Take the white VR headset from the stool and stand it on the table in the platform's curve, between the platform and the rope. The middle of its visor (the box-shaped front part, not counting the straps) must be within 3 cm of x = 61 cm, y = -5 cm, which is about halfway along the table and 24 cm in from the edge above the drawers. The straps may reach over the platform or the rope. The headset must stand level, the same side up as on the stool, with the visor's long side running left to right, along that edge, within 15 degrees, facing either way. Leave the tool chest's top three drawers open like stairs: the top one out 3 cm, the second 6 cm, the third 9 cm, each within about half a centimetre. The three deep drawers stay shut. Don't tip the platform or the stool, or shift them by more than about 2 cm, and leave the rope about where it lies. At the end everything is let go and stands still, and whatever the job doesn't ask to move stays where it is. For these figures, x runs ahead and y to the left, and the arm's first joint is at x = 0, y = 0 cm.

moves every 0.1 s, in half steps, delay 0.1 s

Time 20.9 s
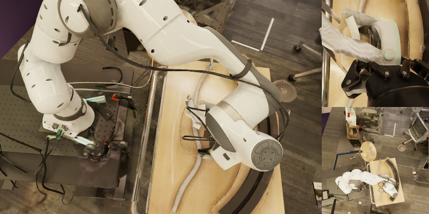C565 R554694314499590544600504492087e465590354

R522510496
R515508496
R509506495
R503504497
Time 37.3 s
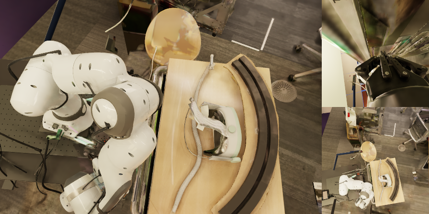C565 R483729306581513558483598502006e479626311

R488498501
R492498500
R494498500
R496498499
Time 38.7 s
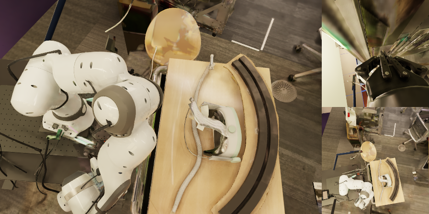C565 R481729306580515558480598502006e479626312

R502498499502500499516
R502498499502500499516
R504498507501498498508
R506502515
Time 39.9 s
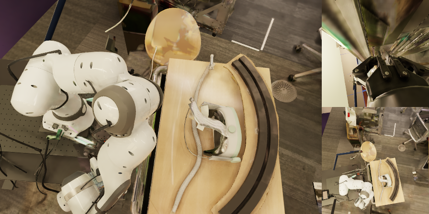C565 R481729307580515558480598503023e479626312

R482490486499500511500
R475488484500500515500
R475486486497504518500
R477486492493510519500
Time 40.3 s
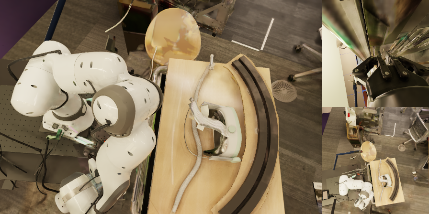C565 R480728305580516558479598502023e479625313

R479484498485516521500
R479482500480520524500
R481480491470528527500
R479478485465532531500
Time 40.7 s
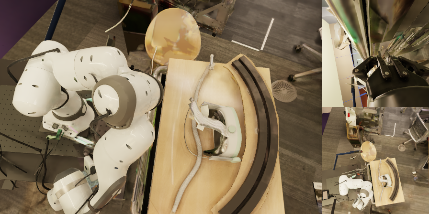C565 R476727304581526553471596497023e480621317

R478478475463536531500
R479478469462538529500
R479484454461538530500
R478490442460536528500
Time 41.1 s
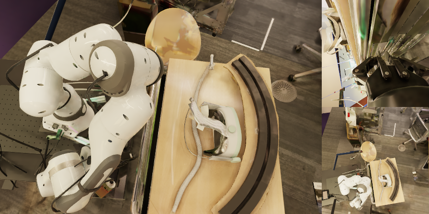C565 R472726300581547536457588482023e479610332

R478498427462532527500
R478506415463530525500e467446569
R483508424470524519500e472460541
R480512420471522516500
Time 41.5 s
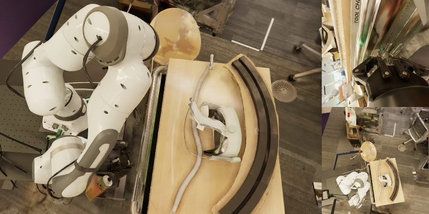C565 R469728290576563515442577472023e476603345

R476514413471520516500
R475518409469518515500
R468524409469514515495e505506482
R462534409467508515495e514520467
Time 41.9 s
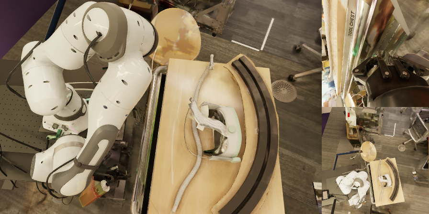C565 R466731280572570500434568467022e476603347

R453540405467508515500
R458532418473506514500
R449536421474504511500
R443540422474502511500
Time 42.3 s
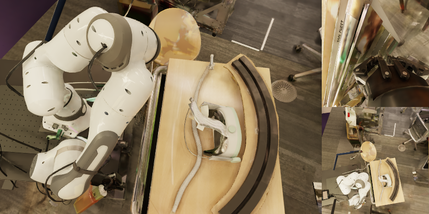C565 R461735270568573489430560461018e478606342

R434548419472500512500
R444540433478500510500e516548429
R439540438479496508500e512556418
R438542441481492505500
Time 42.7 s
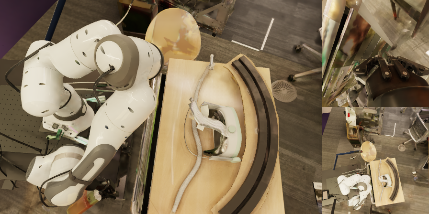C565 R453741262564575482427551455018e481613334

R429546441481490505500
R440540448485492504500
R434544456488490503500
R429548462491486505500
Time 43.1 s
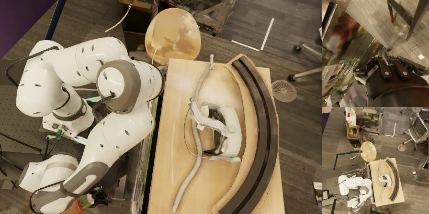C565 R445747257563575480428547448018e481621322

R420556466493482506500
R432546473495484505500e484578421
R428554481502480506500e477584419
R428558487504476505500
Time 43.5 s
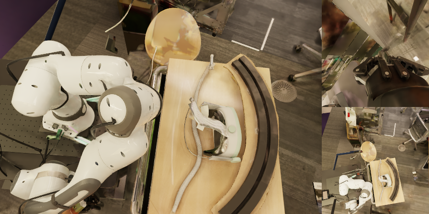C565 R436753253563576482431544442018e480632311

R424566488506472507500
R437554489505478505500
R443566497510472507500e466572439
R450576506513466511500e464566446
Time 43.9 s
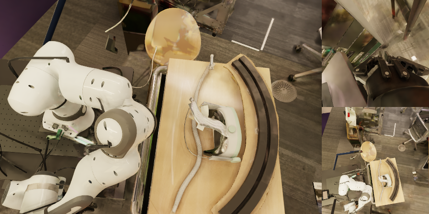C565 R427761252563577491437543436018e476642301

R460570507513468511500
R470580511516466514500
R478590517519464517500e478544473
R482576516517470516500e478524475
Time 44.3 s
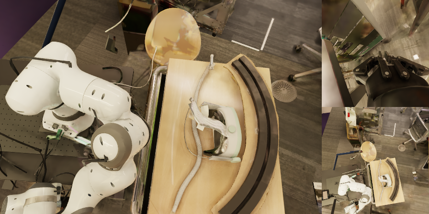C565 R424770255560579507446547430018e473650296

R490578517519470515500
R493578521520470513500
R491570519518474514500e476516473
R491578527520474511500e469522465
